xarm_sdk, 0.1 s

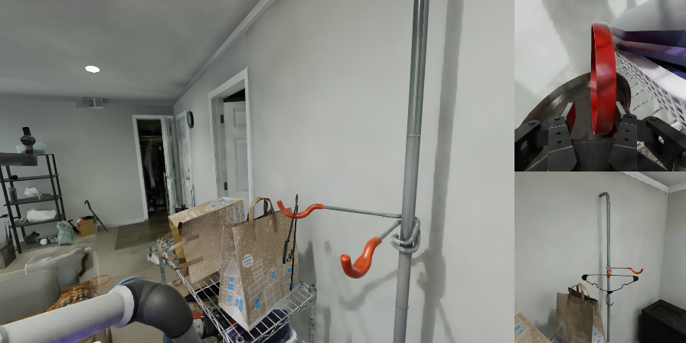R 617 396 -335, 96 -8 -28, -20 -86 -46, 44. Camera 196 -427 525, 58 80 -15, 81 -59 -3
arm.set_servo_cartesian([616.9, 396.4, -335.2, -121.2, -57.5, -67.6])
arm.set_gripper_position(444)

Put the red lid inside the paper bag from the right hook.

arm.set_gripper_position(41)
